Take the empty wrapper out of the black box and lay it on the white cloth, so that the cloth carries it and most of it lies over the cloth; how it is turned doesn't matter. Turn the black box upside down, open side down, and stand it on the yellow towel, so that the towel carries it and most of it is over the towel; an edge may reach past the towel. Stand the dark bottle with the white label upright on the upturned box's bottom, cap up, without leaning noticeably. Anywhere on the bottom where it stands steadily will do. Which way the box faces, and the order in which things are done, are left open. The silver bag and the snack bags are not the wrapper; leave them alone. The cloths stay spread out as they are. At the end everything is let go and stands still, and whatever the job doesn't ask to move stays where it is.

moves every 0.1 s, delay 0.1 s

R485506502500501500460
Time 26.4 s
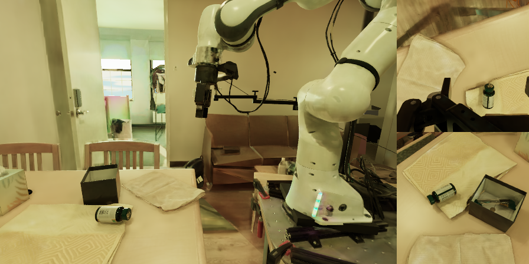C513 R502530416491599487479485403087e618432389

R470512505500502500460
R446522509500504500460
R427529511500506500460
R412536514499509499474
R405541517499510498483
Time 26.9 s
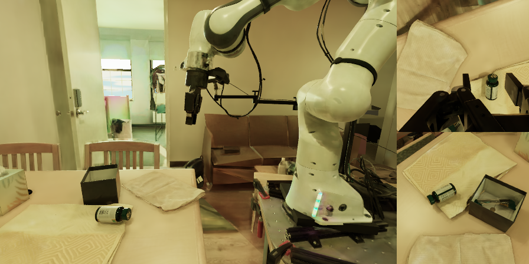C513 R490534418487599489476486404042e606429391

R402544520499511498493
R401544521499511499500
R402543522500512500500
R403542522500512500500
R404541522500513501500
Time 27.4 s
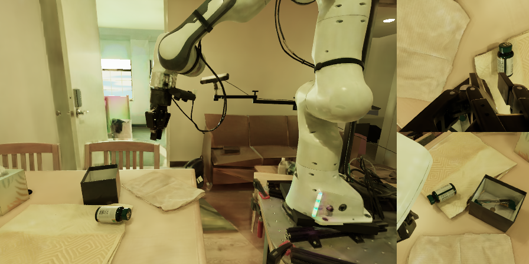C513 R459550426486599491465487407030e567430397

R404542521499513501500
R404544521500513502500
R404546521500513502500
R411546519500512502500
R417545517499511502500
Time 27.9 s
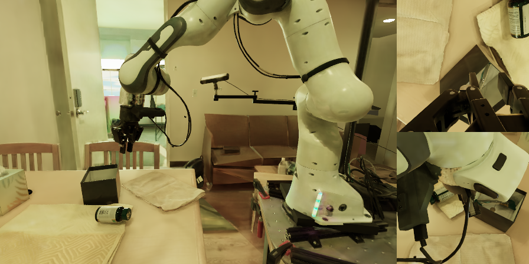C513 R428566434485599495453488413030e537445400

R432539513498509502500
R446532510498507502500
R465518506497505501500
R479506503497504500500
R488497500497503500500
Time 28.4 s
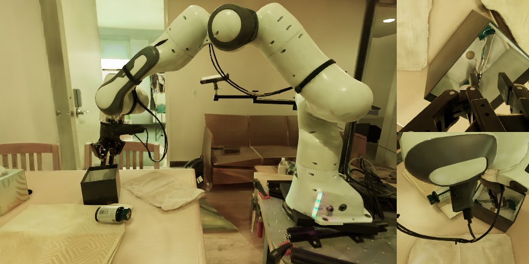C513 R409580439482598499447489416030e520464402

R493493498496502500500
R496493498497502500500
R497495498497502500500
R498497498497502500500
R499498498
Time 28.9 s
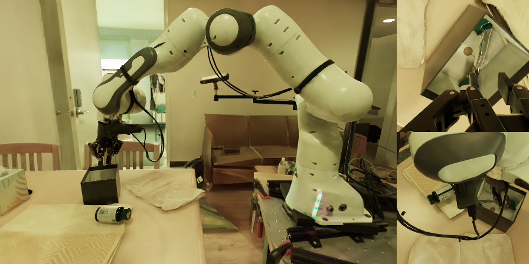C513 R407579439482598497446488417030e519465403

hold
hold
hold
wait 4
R494513499501499498500
R488525497502498497500
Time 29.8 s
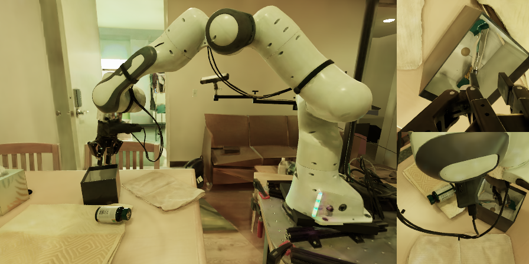C513 R407579439482598496445486418030e519466404

R484538497503498497500
R482548499504499497500
R485545501504499498500
R487541503504499498500
R488533504504499500500
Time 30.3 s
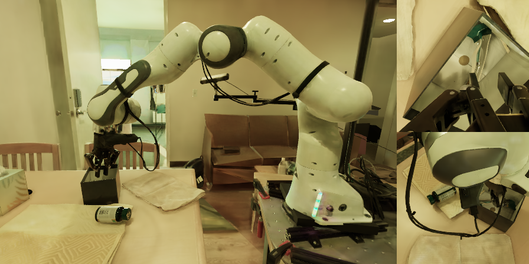C513 R404592437486599495445488417030e514475404

R488526504503499500500
R489521504503499501500
R490515504503499501500
R492513504503499501500
R492511505503499502500
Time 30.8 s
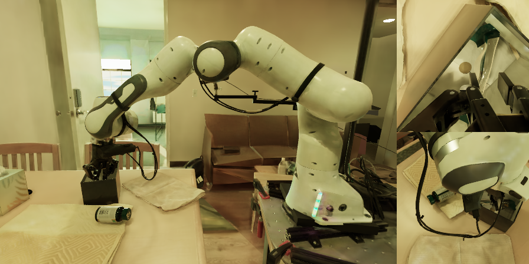C513 R402601437487599496445489417030e511483404

R493511505503499502500
R493511505503500502500
R493512504503500502500
R493512504502500502500
R493510504502499502500
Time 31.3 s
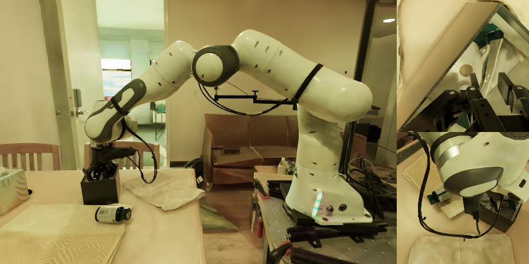C513 R402604437487599496445490417030e510486404

R493507505502499502500
R493504505503499502500
R493502505503499502500
R494501504503499502500
R494501504503499502500
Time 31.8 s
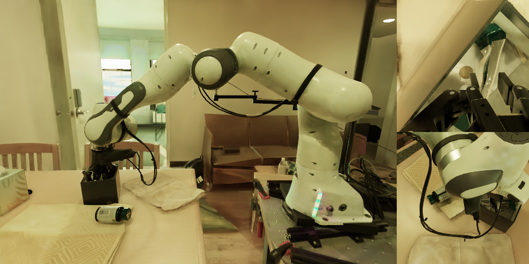C513 R401606437487599496445490417030e510488405

R496502504
R498502503
R499502502
hold
hold
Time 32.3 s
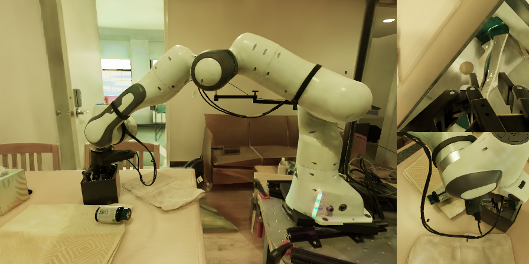C513 R400607438486599498446491416030e510489405

hold
hold
hold
hold
R501500500500500499469
R501500500500500499469
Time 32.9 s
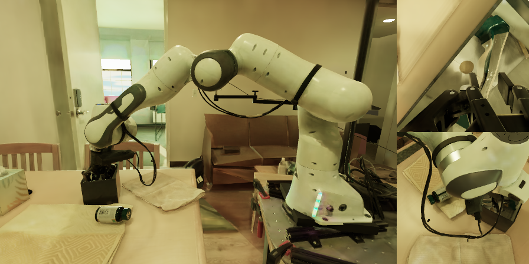C513 R400607438486599499446491416030e510489405

R501500500499500499470
R501500499499500499485
R501500499499500499488
R501500499499500499490
R501500500499500500490
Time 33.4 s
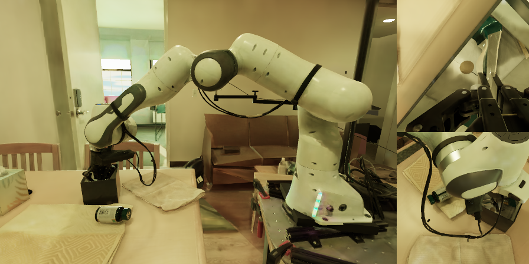C513 R400607438486599499446491416009e510489405

R501500500500500500491
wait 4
R501487500
R500474500
R501453500
R502435500
R508416501
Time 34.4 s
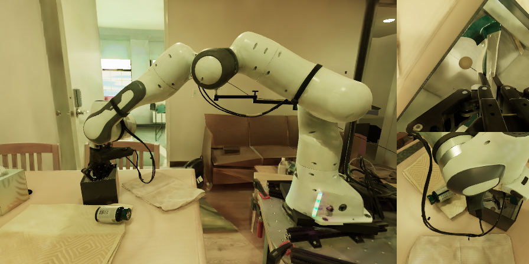C513 R398602438485599498446490416009e511486405

R514405501
R542418507500502498491
R568435513500503498491
R591469520500511497491
R604494524500517498491
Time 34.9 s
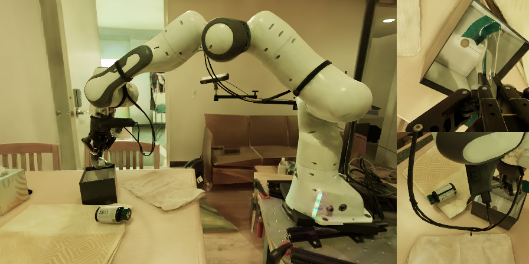C513 R403573442485599498444489418008e518468404

R603519526501523499491
R598535525501526500491
R583551523500525500491
R569561523499523501491
R548563522499516502491
